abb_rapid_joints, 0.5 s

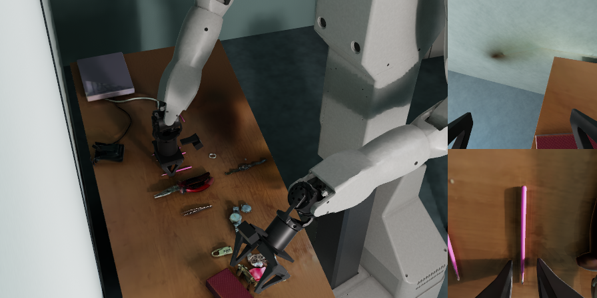R joints -24 -40 67 61 77 36 34, 446 -316 16, 0 0 -100, 22 98 0, 23. L joints -6 8 -1 -97 0 40 0, 591 269 282, 77 5 -63, -3 -99 -12, 89. Torso joints -38. Base. Camera 1136 972 1544, -40 -58 -70, -82 57 0
T_ROB_R: MoveAbsJ [-24.1,-39.5,67.4,60.9,77.0,35.6,33.8], vmax, fine, tool0;
T_ROB_R: g_MoveTo 22.7;
T_ROB_L: MoveAbsJ [-6.0,7.6,-1.0,-96.8,0.5,40.2,0.2], vmax, fine, tool0;
T_ROB_L: g_MoveTo 88.9;
Set_torso [-37.7];
Set_base [0.0,0.0,0.0];

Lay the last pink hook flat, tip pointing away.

T_ROB_R: MoveAbsJ [-24.7,-39.5,67.9,60.8,76.4,35.6,33.8], vmax, fine, tool0;
T_ROB_R: g_MoveTo 23.8;
